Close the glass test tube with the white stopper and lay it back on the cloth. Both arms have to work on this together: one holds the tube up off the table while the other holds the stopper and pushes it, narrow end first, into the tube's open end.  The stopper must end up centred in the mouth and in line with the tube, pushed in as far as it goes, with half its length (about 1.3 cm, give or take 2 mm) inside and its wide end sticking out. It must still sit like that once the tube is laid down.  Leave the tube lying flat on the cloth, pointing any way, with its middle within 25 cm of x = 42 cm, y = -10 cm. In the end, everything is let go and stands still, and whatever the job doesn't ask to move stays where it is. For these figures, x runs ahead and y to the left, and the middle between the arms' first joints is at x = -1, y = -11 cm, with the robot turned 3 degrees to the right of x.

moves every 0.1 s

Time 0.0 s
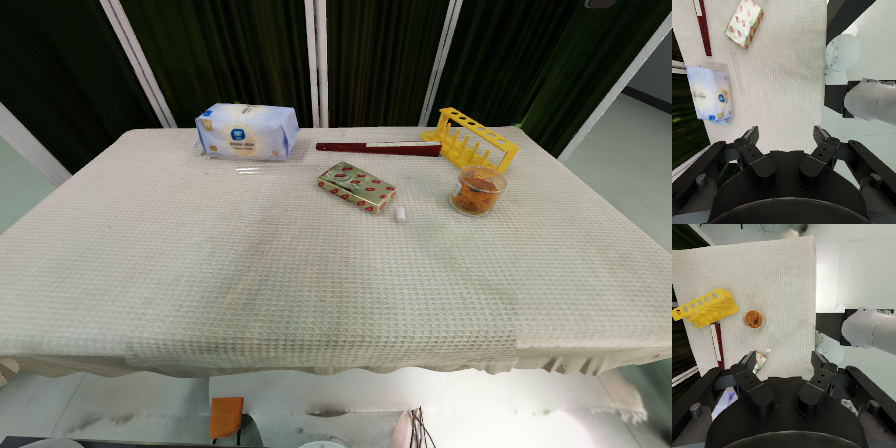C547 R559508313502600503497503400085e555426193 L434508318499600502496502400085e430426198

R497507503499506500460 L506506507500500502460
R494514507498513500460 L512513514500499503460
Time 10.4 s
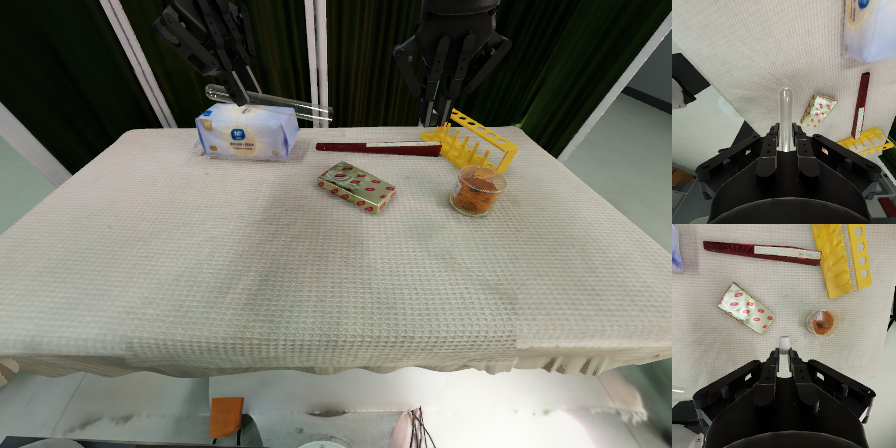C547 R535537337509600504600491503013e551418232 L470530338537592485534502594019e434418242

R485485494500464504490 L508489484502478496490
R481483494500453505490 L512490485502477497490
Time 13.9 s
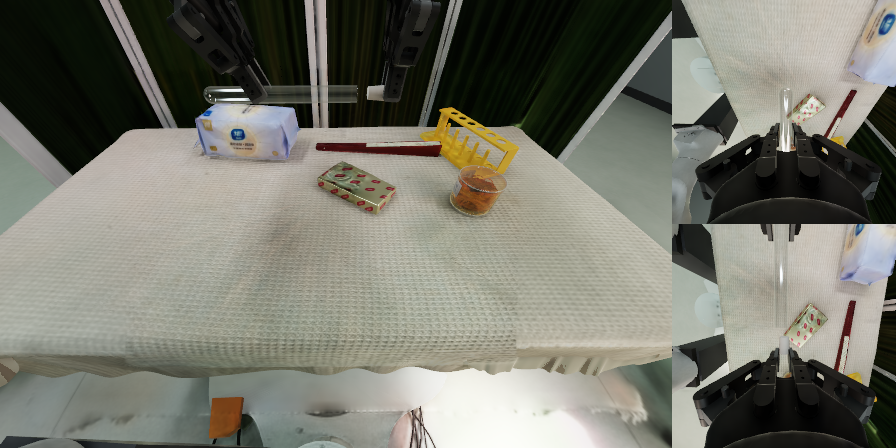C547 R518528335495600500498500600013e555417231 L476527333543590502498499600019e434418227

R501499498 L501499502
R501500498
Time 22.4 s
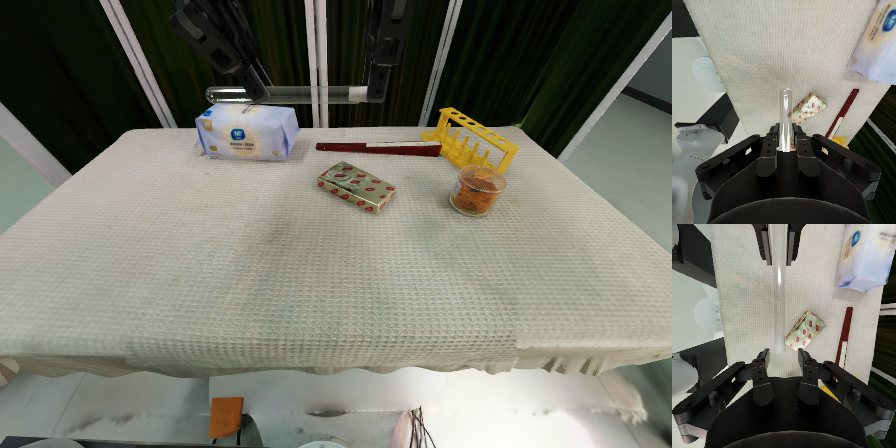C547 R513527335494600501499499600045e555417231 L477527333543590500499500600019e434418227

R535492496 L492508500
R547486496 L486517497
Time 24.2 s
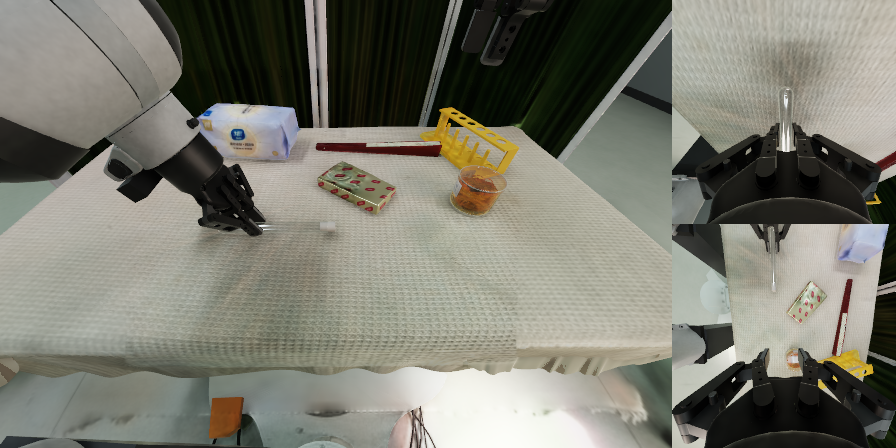C547 R541517332494600500499500600045e561418218 L466579322544590501498499600019e439424266

R499497502 L503509505500500502523
R498498502 L503509504500500501514
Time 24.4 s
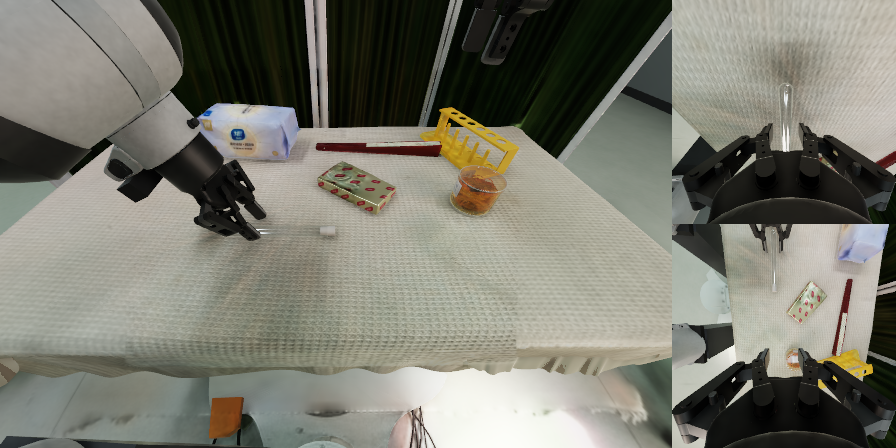C547 R541517332494600500499500600045e561418218 L466579322543590501499499600041e439424266

R499498502 L502509504
L502509504
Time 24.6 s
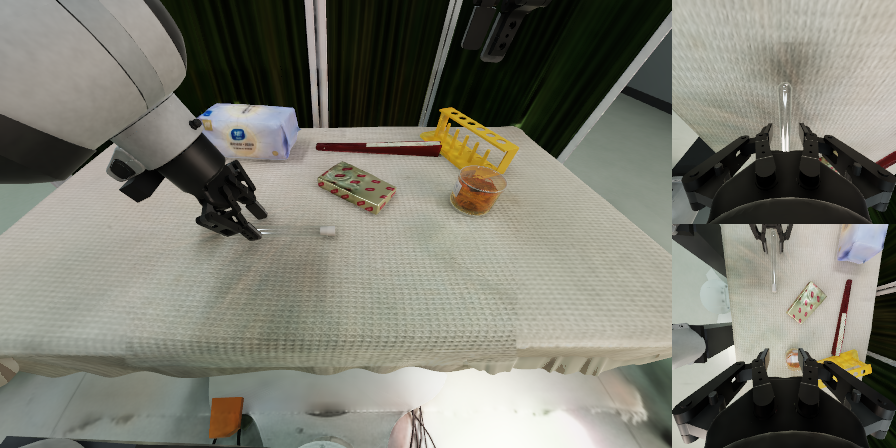C547 R540516332494600501498499600045e561418218 L467579323543590502499499600042e440424267

L501508503
L500505502
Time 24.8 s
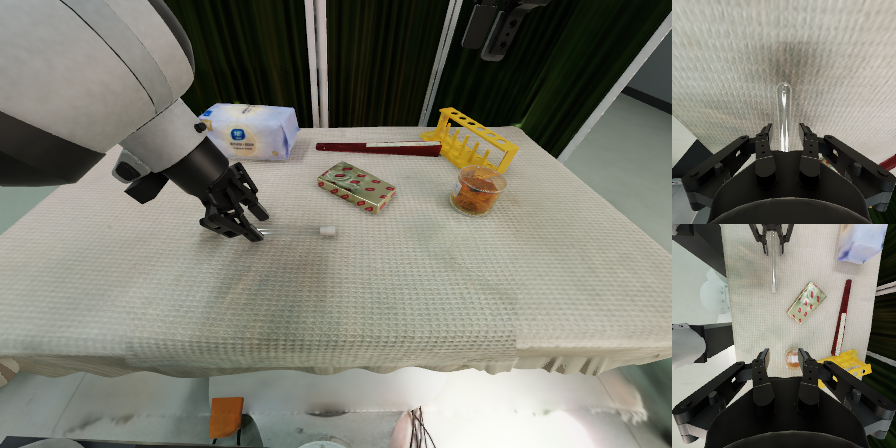C547 R540516332494600501498499600045e561418218 L467580323543591501499499600042e440425268

L499502502
L498499501
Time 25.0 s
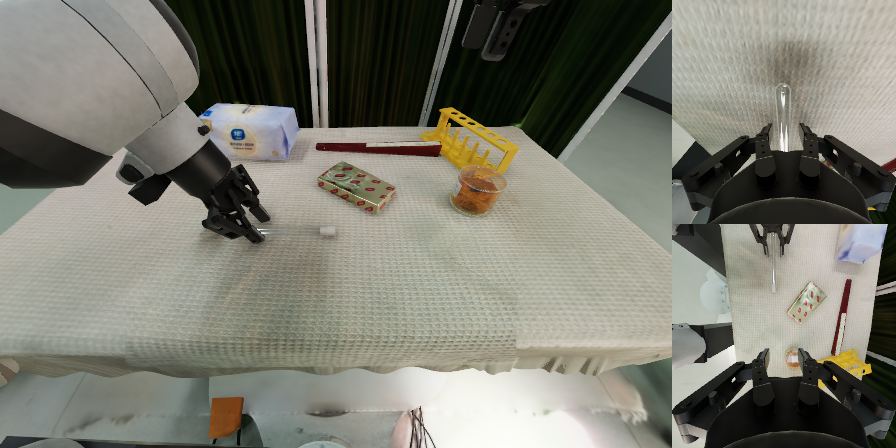C547 R541516332494600501498499600045e561418218 L467582323542591501499500600042e440426269

L498497501
L496491500
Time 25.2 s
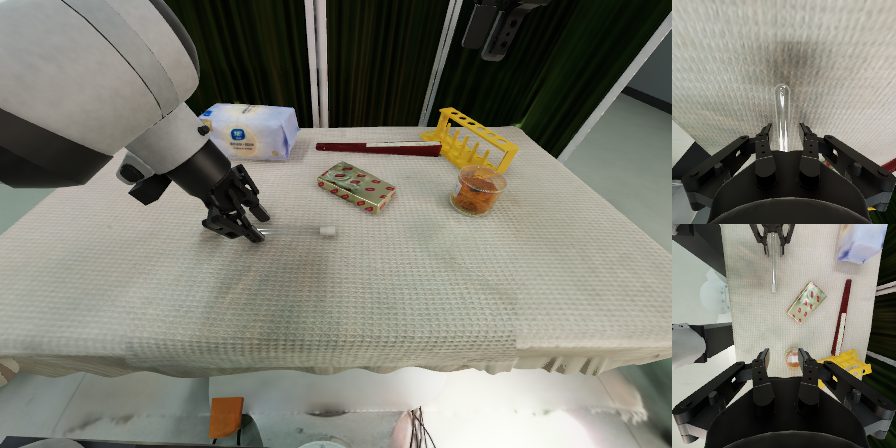C547 R541516332494600501498499600045e561418218 L467582324542591501499499600042e440426270

L495485500
L491469499
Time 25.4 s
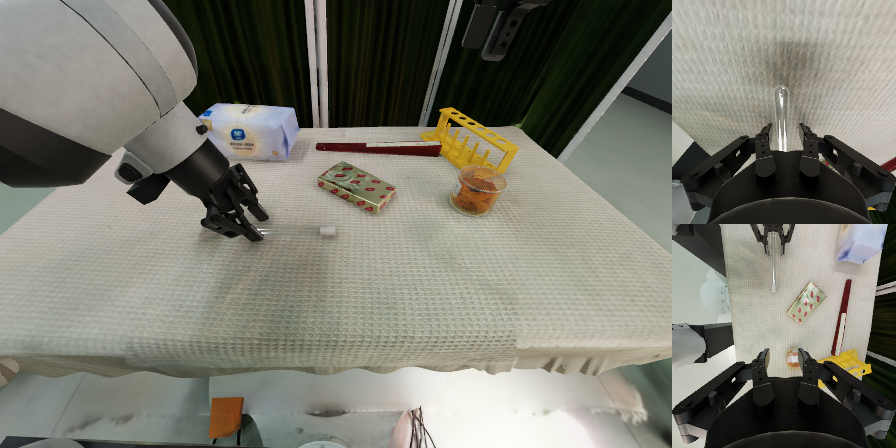C547 R541516332494600501498499600045e561418218 L466581324542591502498499600042e440425269

L487453498
L484438495
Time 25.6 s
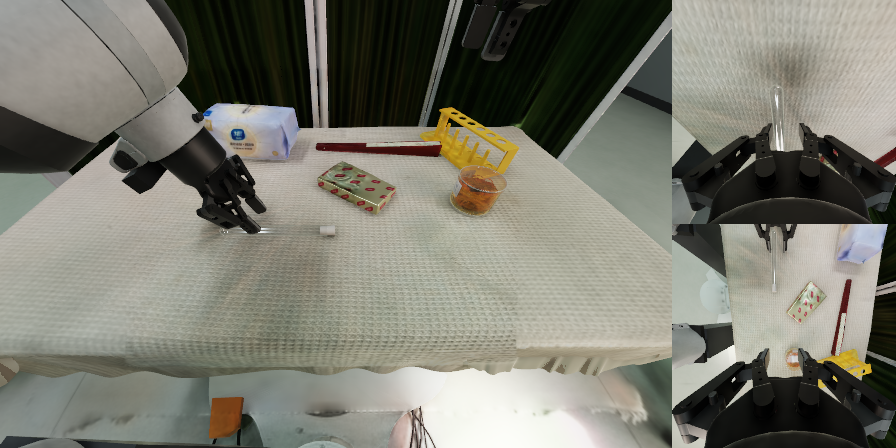C547 R541516332494600501498499600045e561418218 L465577327542591502499498600042e439424265

L481429489
L482434484
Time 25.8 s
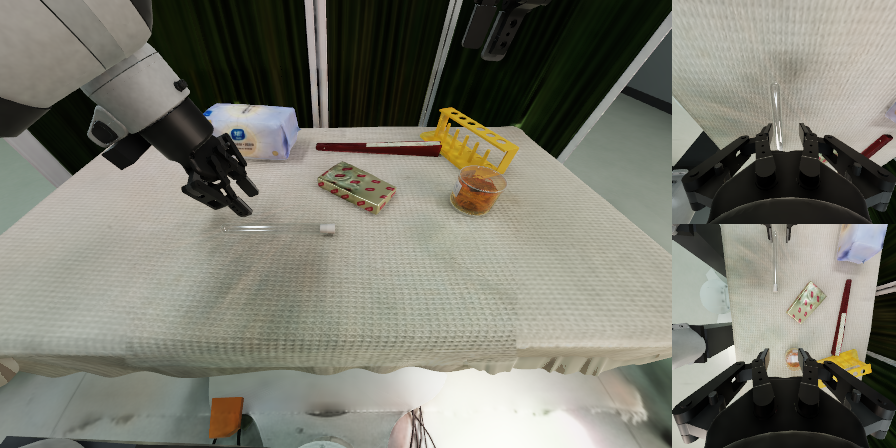C547 R541516332494600501498499600045e561418218 L463568328542591503499498600042e436421257

L484443480
L489463479
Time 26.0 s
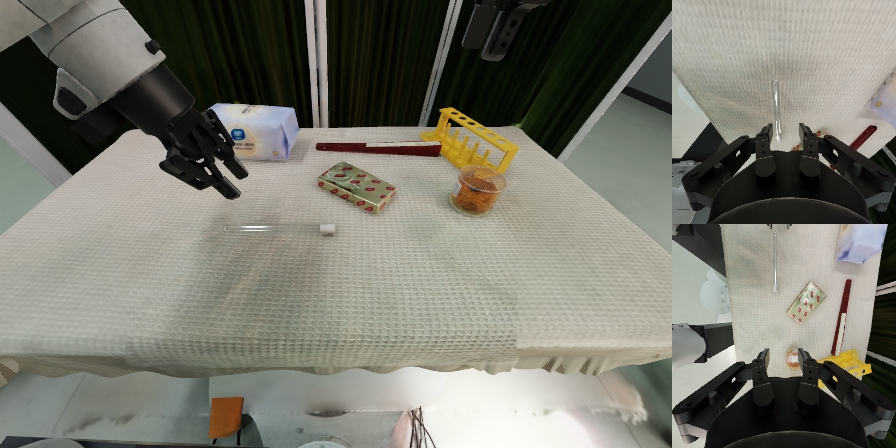C547 R541516332494600501498499600045e561418218 L461559328543590504499496600042e435418247

L493480479497500501500
L496492480496500502500
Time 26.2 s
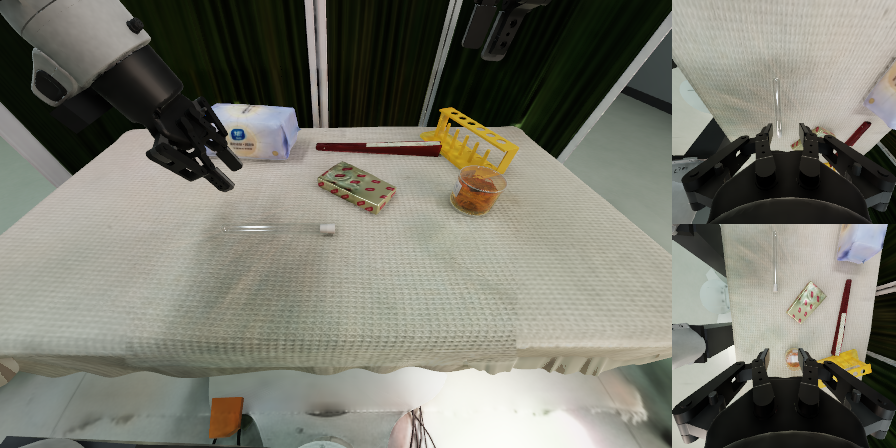C547 R541516332494600501498499600045e561418218 L460556328544590505498495600042e434418243

L497498482496500502500
L497499483496500501500
